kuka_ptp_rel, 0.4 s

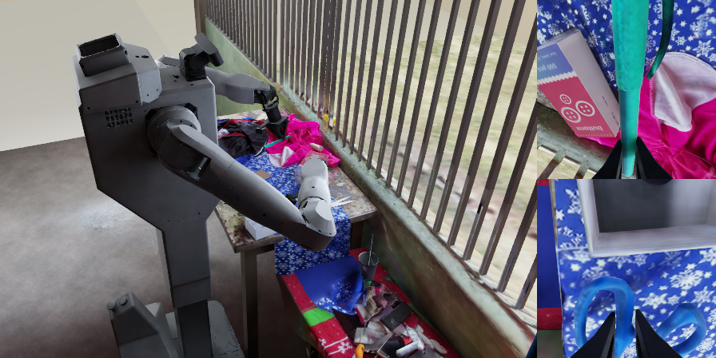R joints -57 -41 83 102 34 32 72, 490 -54 232, -1 12 -99, -8 99 12, 16. L joints 46 73 -61 -111 -34 -27 59, 537 319 347, 29 -16 -94, -34 91 -26, 10. Camera -240 -1430 1437, 31 76 -56, 93 -38 0

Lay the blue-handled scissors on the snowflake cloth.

R: PTP_REL {A1 0.95, A2 0.45, A3 0.51, A4 -1.18, A5 1.78, A6 0.04, A7 -1.42}
R: GRIP(0.0)
L: GRIP(0.0)
